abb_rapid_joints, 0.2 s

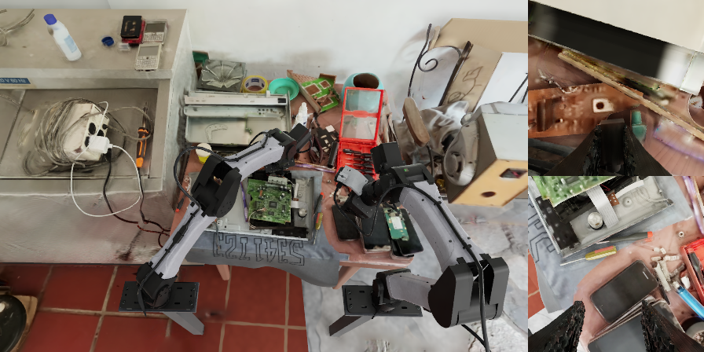R joints 10 69 56 -60 -18 -46, 231 -214 153, 22 35 -91, 85 -52 0, 48. L joints -42 148 129 -57 -22 -58, 451 -8 16, 41 15 -90, 31 -95 -1, 19. Camera -192 24 964, 53 0 -85, 2 -100 1
T_ROB_R: MoveAbsJ [10.4,68.5,56.0,-60.4,-17.9,-45.9], vmax, fine, tool0;
T_ROB_R: g_MoveTo 48.4;
T_ROB_L: MoveAbsJ [-42.3,147.9,128.5,-57.4,-22.4,-57.6], vmax, fine, tool0;
T_ROB_L: g_MoveTo 18.7;

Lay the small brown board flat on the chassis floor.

T_ROB_R: g_MoveTo 48.5;
T_ROB_L: MoveAbsJ [-41.7,146.3,125.8,-54.5,-21.3,-52.8], vmax, fine, tool0;
T_ROB_L: g_MoveTo 12.8;
